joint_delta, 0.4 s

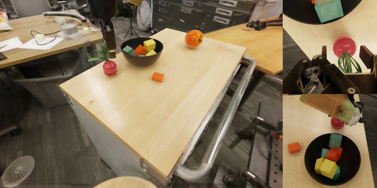R joints 0 39 12 -76 -9 115 -43, 724 116 85, 3 -1 -100, -84 55 -3, 60. Camera 359 392 313, 46 -54 -70, -78 -63 -2

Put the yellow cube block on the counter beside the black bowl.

R440367489315494592435499
